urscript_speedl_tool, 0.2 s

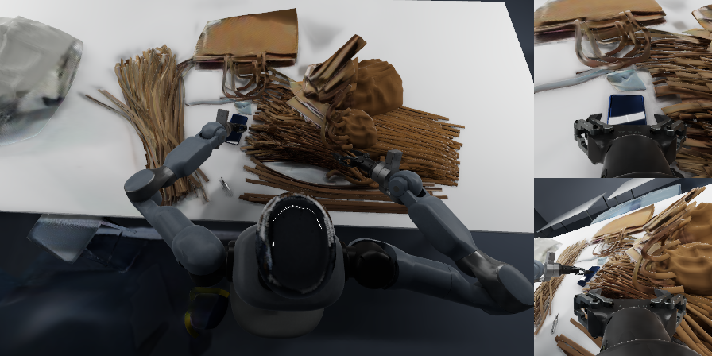R 279 986 450, -50 56 66, 86 42 29, 103. L -172 1188 702, 19 77 61, 96 -1 -29, 103. Camera 1215, -2 95 33, 100 2 0

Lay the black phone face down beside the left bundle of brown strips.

speedl(in_tool([0.000, 0.000, 0.000, 0.00, 0.00, 0.00]), a=5) # right
rq_move(0) # right
speedl(in_tool([-0.022, -0.006, 0.000, 0.00, 0.00, 0.00]), a=5) # left
rq_move(0) # left
